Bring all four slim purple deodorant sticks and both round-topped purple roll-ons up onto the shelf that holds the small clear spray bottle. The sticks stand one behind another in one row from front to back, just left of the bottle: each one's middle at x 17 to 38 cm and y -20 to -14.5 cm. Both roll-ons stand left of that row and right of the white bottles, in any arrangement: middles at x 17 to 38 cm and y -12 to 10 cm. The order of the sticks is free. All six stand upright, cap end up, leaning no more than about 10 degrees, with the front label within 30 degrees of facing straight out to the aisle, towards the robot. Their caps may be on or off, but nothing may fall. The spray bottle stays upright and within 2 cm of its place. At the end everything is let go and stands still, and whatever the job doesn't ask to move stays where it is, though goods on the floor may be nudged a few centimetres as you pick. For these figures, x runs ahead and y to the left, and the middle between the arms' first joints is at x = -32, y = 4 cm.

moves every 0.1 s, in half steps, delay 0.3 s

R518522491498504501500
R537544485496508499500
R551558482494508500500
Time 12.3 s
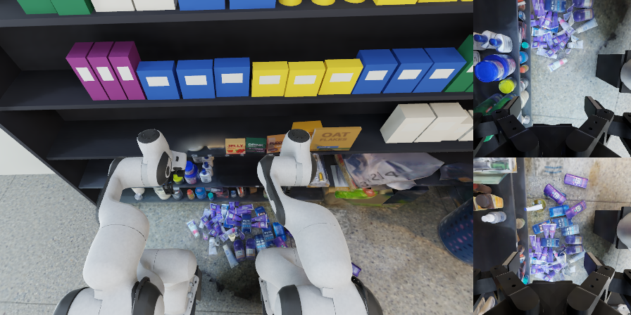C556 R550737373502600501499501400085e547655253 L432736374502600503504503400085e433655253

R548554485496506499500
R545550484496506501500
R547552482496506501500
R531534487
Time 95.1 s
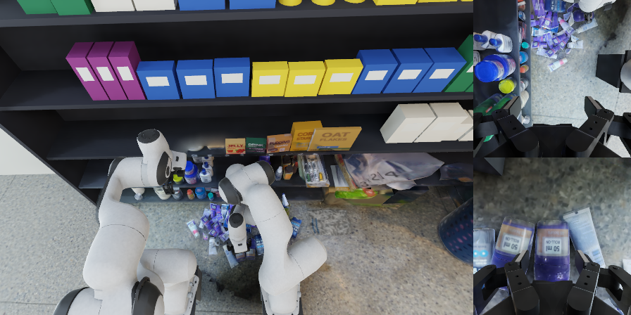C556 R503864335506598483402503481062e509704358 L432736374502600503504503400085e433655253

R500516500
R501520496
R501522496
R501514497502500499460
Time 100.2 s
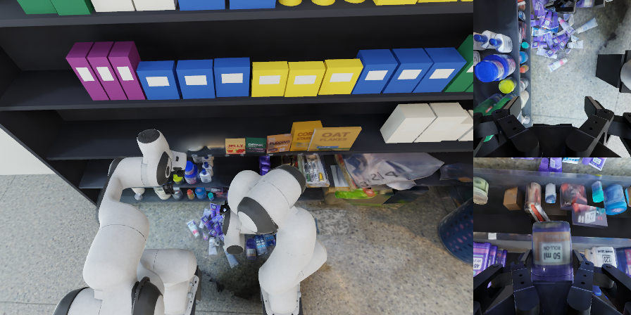C556 R494801384497548587400502495052e524656321 L432736374502600503504503400085e433655253

R486482558524502507490
R487482566524502507490
R491504565514500504490
R490516563507498502490
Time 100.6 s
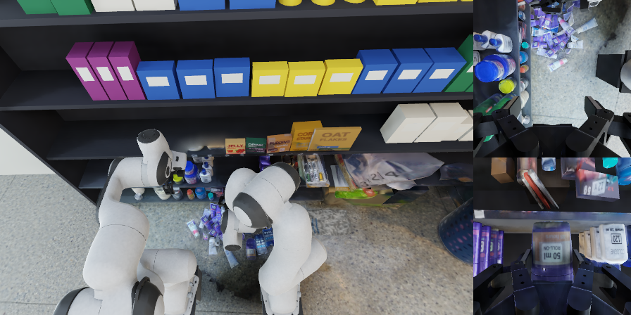C556 R493795396497532595400500497052e521659326 L432736374502600503504503400085e433655253

R493520564505500502490
R494514536
R492512524
R493512524
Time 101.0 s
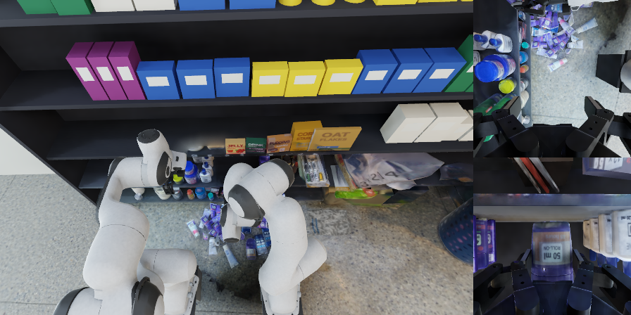C556 R492795409498522598400498498052e518665333 L432736374502600503504503400085e433655253

R495514534
R494516530
R492510520
R492506513
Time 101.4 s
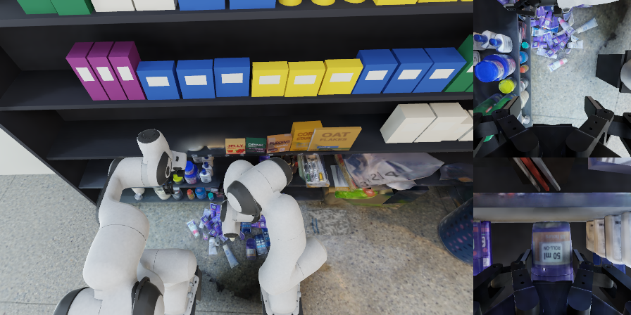C556 R492798415498521598400498499052e517668337 L432736374502600503504503400085e433655253

R496510512
R496510512
R495510517
R493510517
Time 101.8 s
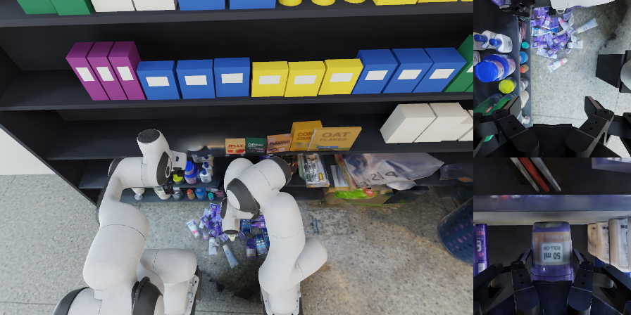C556 R491799418498521598400498499052e517670339 L432736374502600503504503400085e433655253

R494510513
R494506506
R494502502e492500496
R494500502
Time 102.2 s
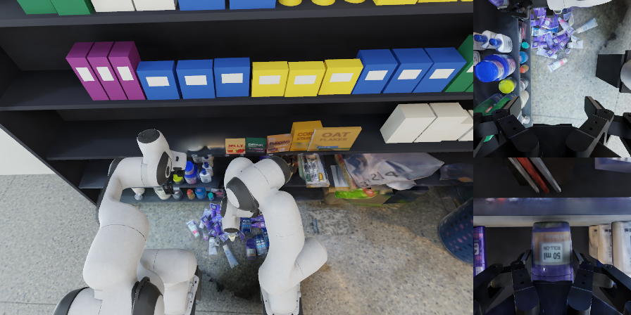C556 R491801421498521598400498499052e517672341 L432736374502600503504503400085e433655253

R494500502
R496500501
hold
hold
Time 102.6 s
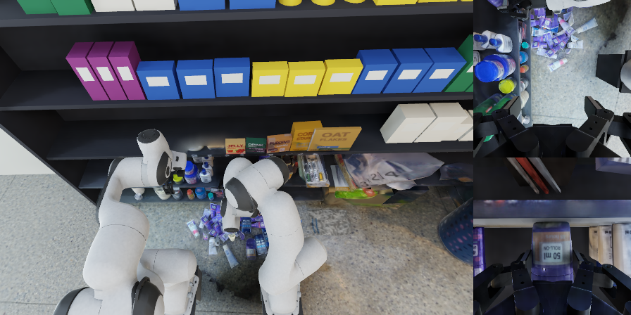C556 R491801421498521598400498498052e516672341 L432736374502600503504503400085e433655253

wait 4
R498500501500500500516
R500500500500500500516
R500500500500500500516
R499502498500500500511
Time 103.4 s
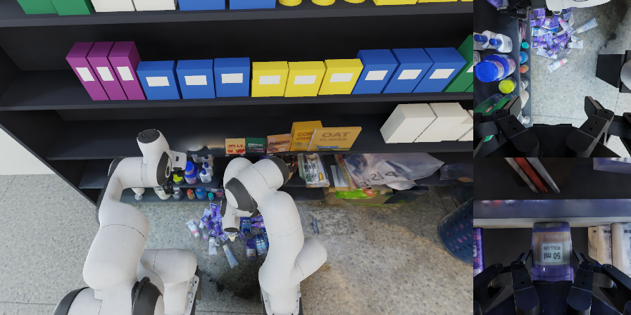C556 R491801421498521598400497498052e516672341 L432736374502600503504503400085e433655253

R500494470
R503486442
R503484448
R504482450496500501500
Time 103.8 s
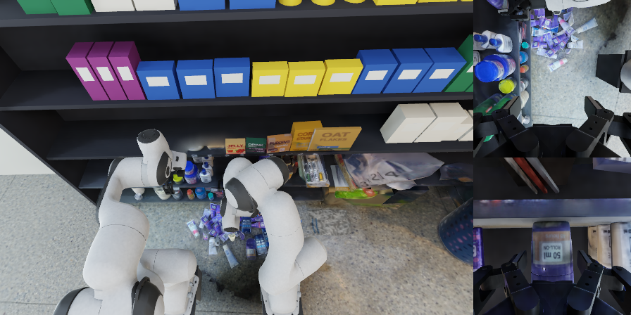C556 R491801421498521598400497498067e516672341 L432736374502600503504503400085e433655253

R505488449492500501500
R506482426490500501500
R504484452
R506506458486500503500
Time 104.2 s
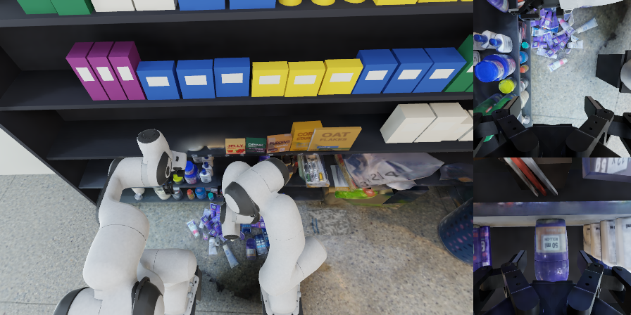C556 R491799410497523597400497498068e516668336 L432736374502600503504503400085e433655253

R515528452476498504500
R515526442473496503500
R515522446473496503500
R516536448468498505500
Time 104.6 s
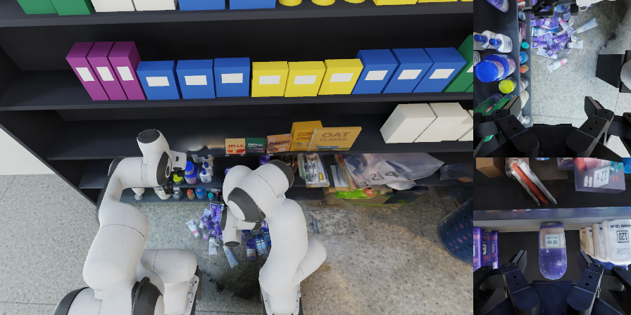C556 R492799399496532595400495498068e518663330 L432736374502600503504503400085e433655253

R515528465476500504500
R518528466477500502500
R516540454469498502500
R511528466475498502500
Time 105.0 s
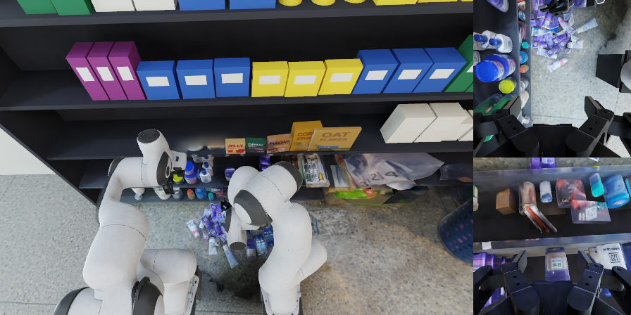C556 R495806387493551586400492497068e522659326 L432736374502600503504503400085e433655253

R515522478477500502500
R513534464468500501500
R519548453460500501500
R521546463462500501500
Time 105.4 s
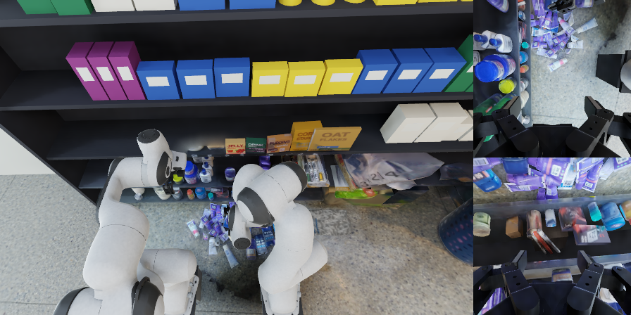C556 R498812380492565575401490498068e525658327 L432736374502600503504503400085e433655253

R517548458460500501500
R515544459460502499500
R518544460461502499500
R519546457463500496500
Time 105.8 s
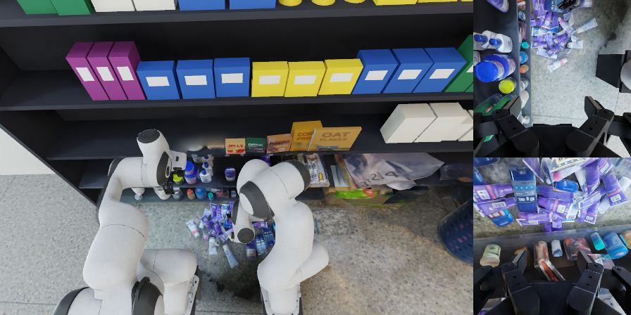C556 R502821370492583555401490502068e527660331 L432736374502600503504503400085e433655253

R520550455462500494500
R518550455461500492500
R518548455464500489500
R519548453466500489500
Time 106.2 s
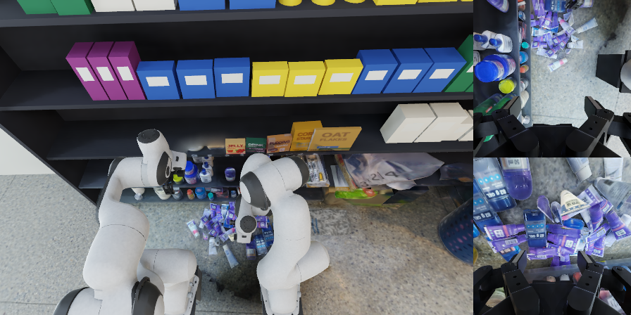C556 R506830360494595530400492505068e528666340 L432736374502600503504503400085e433655253

R511532466478498491500e472538523
R510534469481498490500
R518534466480498486500
R520540459479498484500
